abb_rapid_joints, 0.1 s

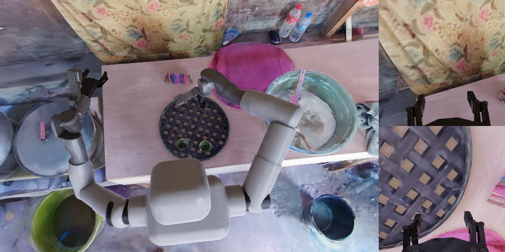R joints 112 28 -124 -85 37 25 54, 497 -103 78, 17 13 -98, 93 31 20, 72. L joints -27 44 -8 -109 -49 61 -7, 570 332 300, 94 -24 -25, -25 -97 -3, 72. Camera 33 -23 1135, 29 -2 -96, -10 -99 -1
T_ROB_R: MoveAbsJ [112.4,27.7,-123.9,-85.0,36.6,25.1,54.2], vmax, fine, tool0;
T_ROB_R: g_MoveTo 71.6;
T_ROB_L: MoveAbsJ [-27.4,44.4,-8.4,-109.2,-48.9,61.2,-6.7], vmax, fine, tool0;
T_ROB_L: g_MoveTo 72.4;

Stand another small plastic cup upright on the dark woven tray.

T_ROB_R: MoveAbsJ [107.6,29.1,-121.6,-76.3,39.3,18.7,52.6], vmax, fine, tool0;
T_ROB_R: g_MoveTo 72.4;
